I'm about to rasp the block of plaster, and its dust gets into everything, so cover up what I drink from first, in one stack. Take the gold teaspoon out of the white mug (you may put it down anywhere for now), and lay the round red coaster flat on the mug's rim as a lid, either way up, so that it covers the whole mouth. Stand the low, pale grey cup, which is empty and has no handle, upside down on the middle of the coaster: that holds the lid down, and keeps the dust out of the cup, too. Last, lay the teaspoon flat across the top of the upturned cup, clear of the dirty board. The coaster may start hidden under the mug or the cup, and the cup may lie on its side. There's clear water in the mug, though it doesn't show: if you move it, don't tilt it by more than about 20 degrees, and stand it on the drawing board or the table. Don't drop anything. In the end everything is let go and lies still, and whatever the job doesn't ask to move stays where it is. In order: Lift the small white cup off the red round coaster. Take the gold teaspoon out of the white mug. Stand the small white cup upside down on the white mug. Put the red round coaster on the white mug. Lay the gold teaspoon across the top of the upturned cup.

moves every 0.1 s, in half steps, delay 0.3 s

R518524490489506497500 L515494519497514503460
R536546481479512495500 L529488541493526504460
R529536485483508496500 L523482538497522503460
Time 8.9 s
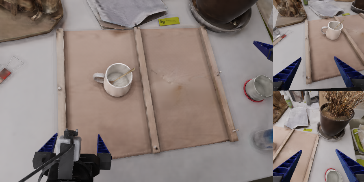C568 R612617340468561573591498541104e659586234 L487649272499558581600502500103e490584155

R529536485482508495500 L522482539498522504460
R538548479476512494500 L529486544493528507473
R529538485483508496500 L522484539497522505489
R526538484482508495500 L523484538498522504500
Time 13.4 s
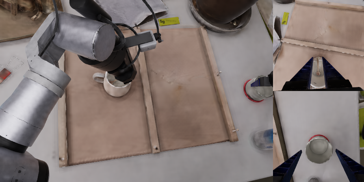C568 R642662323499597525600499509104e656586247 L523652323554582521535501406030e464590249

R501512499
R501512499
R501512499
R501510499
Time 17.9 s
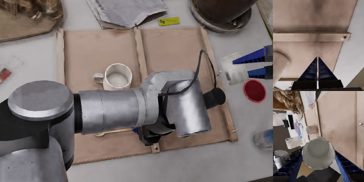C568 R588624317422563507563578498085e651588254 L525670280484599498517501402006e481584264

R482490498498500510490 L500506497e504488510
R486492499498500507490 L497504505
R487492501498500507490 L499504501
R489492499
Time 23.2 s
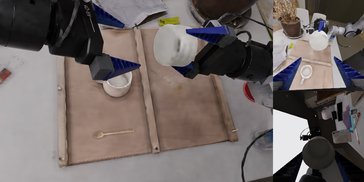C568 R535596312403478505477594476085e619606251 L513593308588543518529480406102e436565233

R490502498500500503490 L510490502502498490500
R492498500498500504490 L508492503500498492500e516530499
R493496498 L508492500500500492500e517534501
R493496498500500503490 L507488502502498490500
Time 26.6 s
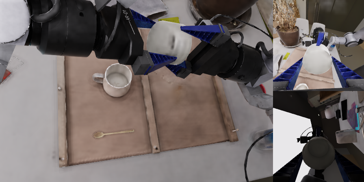C568 R532594312404472505471592475085e620606252 L531593312593529521528478407085e449585238

L500500500500500500484
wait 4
R501500501499500501520
R501500501499500501520
R503502500500500500514 L497498500
L496498498
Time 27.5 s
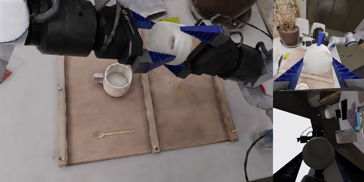C568 R532594312404472505471592475087e620606252 L531593312593529521528478407082e449585238

R507502499 L480492496
R513504499e518494505 L465486494
R515506502e521492505 L447486491500498503490
R513512499 L434488484500498506490
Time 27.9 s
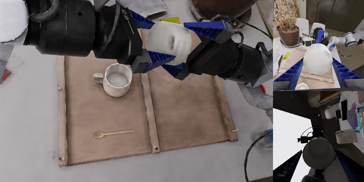C568 R532594312404471506471592475102e620605252 L530593312594529521528478407082e449584237

R511508498 L433488482500498506490e486492478
R532518503506498489500 L449516476499496514490e487500471
R556526509514496480500 L463542471497494521490
R551522508512496481500 L476538470498498518490
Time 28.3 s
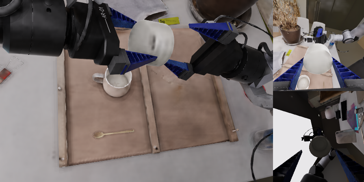C568 R535595313404472506471592475102e623604254 L519590309593531521528478407082e444581233

R548522505512496481500 L477538472499498520490
R556528506516496475500 L476548468497496524490
R548522508512498481500 L483540472498496518490
R548522505512496481500 L480540472499496520490
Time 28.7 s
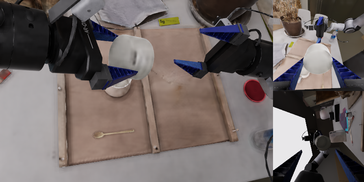C568 R545600314401484502484597482102e630601256 L512597303587544523534481408082e441580227

R558530507514496477500 L475548469500496524490
R549522510512498481500 L482538471499498520490
R548522505512496481500 L482540471498496518490
R559526506514494477500 L476548468499496523490e495496467
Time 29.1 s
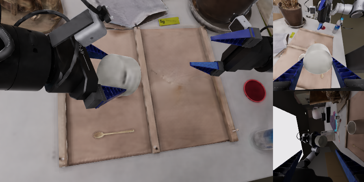C568 R556605316400500499500600493102e637596259 L507607297578558524539486409082e438578220

R549522507512496481500 L482540471498498518490
R548522508512498481500 L483538472498496518490
R558528507514496477500 L476550468497496524490
R549522507512496481500 L485542468498498518490
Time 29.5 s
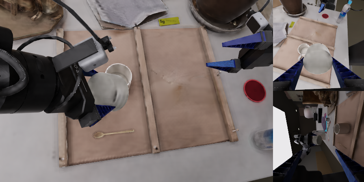C568 R567610318401516497516599503102e643590261 L502616291568569526543491410082e436576214

R548522505512496481500 L483540469498498518490
R559528506514496477500 L476548465497496524490
R548522505510498481500 L485540468498498518490
R548522505510496481500 L498518483498500507490
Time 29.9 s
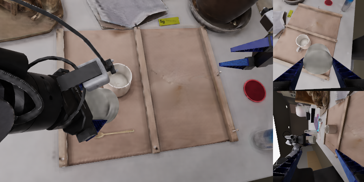C568 R577615319405531497530594514102e648585263 L498625285555579526547496412082e436574209

R559528506516494475500 L499504496
R548524505511498479500
R547524504510498481500
R559530503514494477500
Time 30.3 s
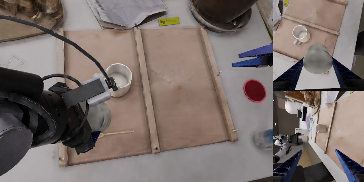C568 R589621321411546499544586524102e652580263 L495631280547584526549500413082e435573206

R549524504512496481500
R548526503510498481500
R558530505514496477500
R548524503512496481500
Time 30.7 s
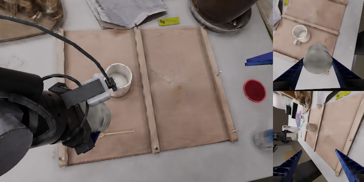C568 R600626323419559503556575534102e656576262 L495631280547585526549500413082e435573206

R548524503510496481500
R559530506514496477500
R548526503512498481500
R544530498510498481500
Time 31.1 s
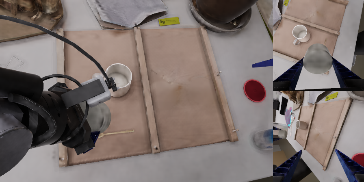C568 R610631325429570507566562542102e659574260 L495631280547585526549500413082e435573206

R554536500514496477500
R543532497510496481500
R537536494510496481500
R543548494514496477500
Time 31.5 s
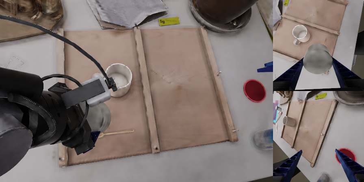C568 R622637326441580514574546550102e662572257 L495631280547585526549500413082e435573206

R537544488510498481500
R531546486511496482500
R532554485512496481500
R528556480510496481500
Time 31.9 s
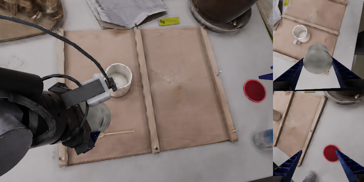C568 R631645327454586521579528555102e664571252 L495631280547585526549500413082e435573206

R514532485503498489500
R508526488502498493500
R513530491505498490500
R511532485503498492500
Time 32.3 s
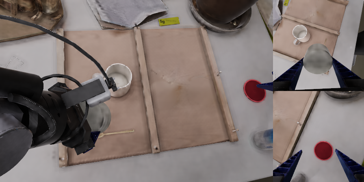C568 R637655325465589528580513558102e666573246 L495631280547585526549500413082e435573206

R508524488503498495500
R508520491503500495500
R506518489500500494500
R503516489500498497500
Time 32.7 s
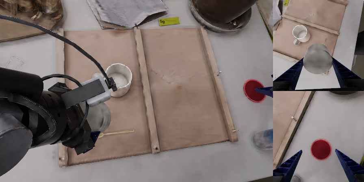C568 R640659324471590532580505560102e666574244 L495631280547585526549500413082e435573206

R503514492500500497500
R505516493500500497500
R502514493502498496500
R505514490
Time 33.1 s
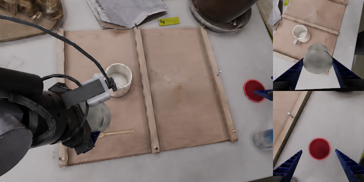C568 R641662323474590533580501560102e666574242 L495631280547585526549500413082e435573206

R500508492
R500504494
R500504494
R500504494
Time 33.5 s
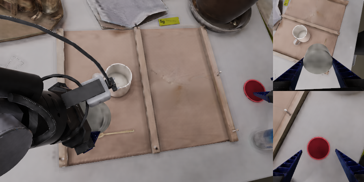C568 R642664323475591535579498561102e666575241 L495631280547585526549500413082e435573206

R500504494
R500504494
R500504497
hold
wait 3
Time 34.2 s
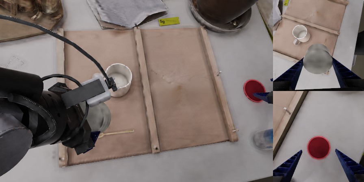C568 R642665322476591534580499561102e666575241 L495631280547585526549500413082e435573206

R500514500
R500528500
R500530500
R500522503
R500516503
R501514501
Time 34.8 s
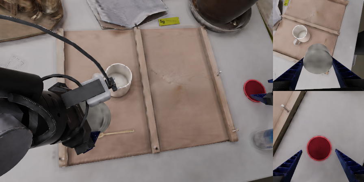C568 R642668322475591534579499561102e664577242 L495631280547585526549500413082e435573206

R501512501
R501512501
R500508503
R501508501
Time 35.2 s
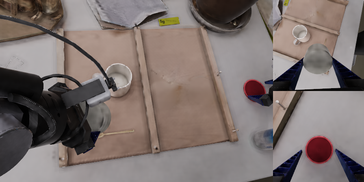C568 R642672322475591534579499561102e663579242 L495631280547585526549500413082e435573206

R501508501
R501506501
hold
hold
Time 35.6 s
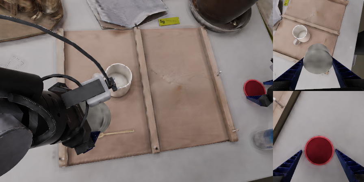C568 R642674322475591534579499561102e662580243 L495631280547585526549500413082e435573206

hold
hold
R500500500501500499475
R500500500500500500475
R499500499500500500487
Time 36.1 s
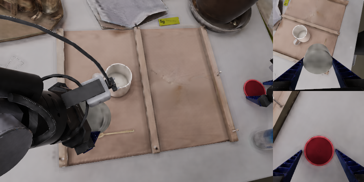C568 R642674322475591534580499561102e662580243 L495631280547585526549500413082e435573206

R501500501500502500488
R500500500500500500488
R500500500500500500488
hold
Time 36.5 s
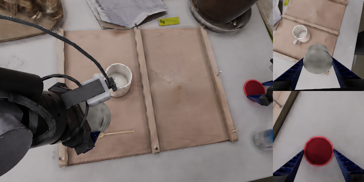C568 R642674323476591534580498560091e662580243 L495631280547585526549500413082e435573206

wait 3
R500486500
R500470500
R484432501500496500490
R469404501500494500490
R443404503503488500490
R425420497503484500490
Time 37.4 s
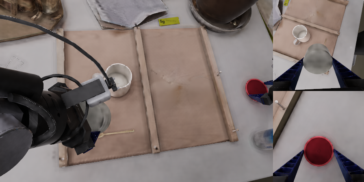C568 R641669322476591534580499560091e664578242 L495631280547585526549500413082e435573206

R422452497501484501490
R426474502503484500490
R428486497500486500490
R452492497500490500490
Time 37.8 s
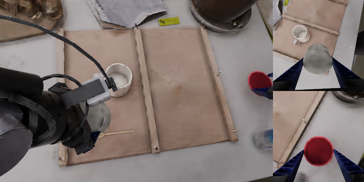C568 R630652322473591532575499566091e667571243 L495631280547585526549500413082e435573206

R452494500500490500490
R438498497500488500490
R424494499501486501490
R452496497500490500490
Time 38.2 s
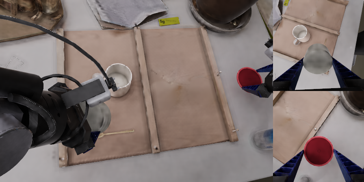C568 R618650321471591530569498573091e665572247 L495631280547585526549500413082e435573206

R452496500500490500490
R439496498500488500490
R424494496500486503490
R453496499501490501490
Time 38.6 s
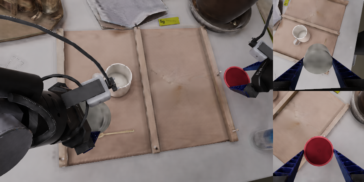C568 R606649321469591527563498578091e662576252 L495631280547585526549500413082e435573206

R453496499500490500490
R439498498500488500490
R424496499501486501490
R455498497500492500490
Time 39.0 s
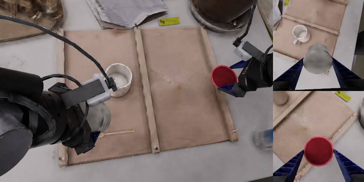C568 R594649320466591525557499582091e657579256 L495631280547585526549500413082e435573206

R456496499500492500490
R441498500499488499490
R425496497500486500490
R456496499500492500490
